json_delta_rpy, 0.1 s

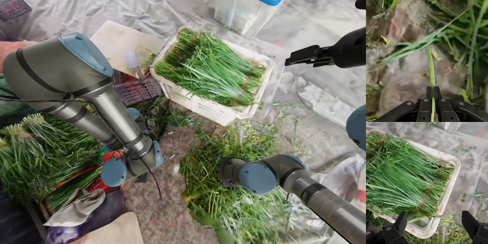R 378 -357 630, 50 2 -86, 0 -100 -2, 87. L 277 303 49, 0 0 -100, -36 -93 0, 8. Camera 77 2 942, 28 3 -96, 4 -100 -2

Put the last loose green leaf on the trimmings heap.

{"left": {"position": {"x": 1.4, "y": -18.6, "z": 5.4}, "rotation": {"roll": 0.0, "pitch": 0.1, "yaw": -6.0}}}
